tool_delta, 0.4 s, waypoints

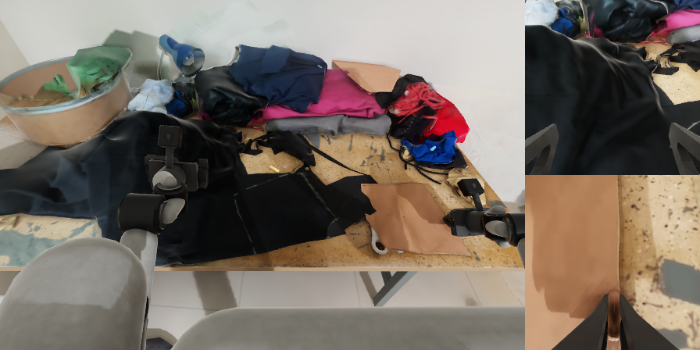R 528 618 418, -3 79 61, 100 -1 6, 8. L -191 442 468, 2 40 92, 100 6 -5, 89. Base. Camera 633, 0 72 69, 100 0 0

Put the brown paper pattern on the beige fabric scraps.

R500500502501499501492 L500500500 B500500500
